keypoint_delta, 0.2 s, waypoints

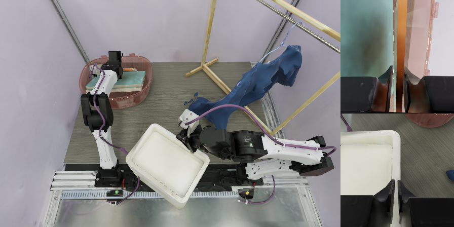R 21 639 267, -75 40 52, 57 -1 82, 7. L -338 811 753, -51 62 59, -3 -70 71, 12. Camera 956, -2 87 49, 100 2 0

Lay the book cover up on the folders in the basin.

R501501500503502503498502496 L494509506495510488494492505
